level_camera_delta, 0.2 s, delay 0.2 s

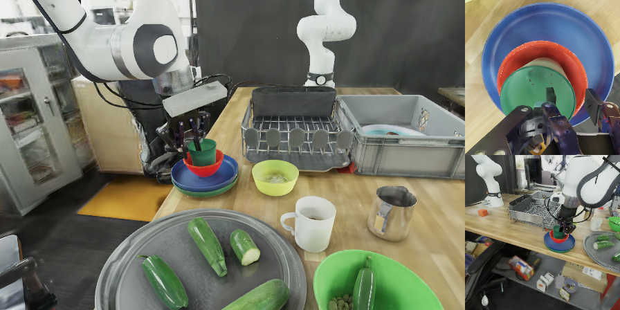R -122 308 618, 10 99 7, -81 12 -57, 36. Camera 408, -2 46 89, 100 5 0

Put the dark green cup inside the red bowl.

R496454497500500500499
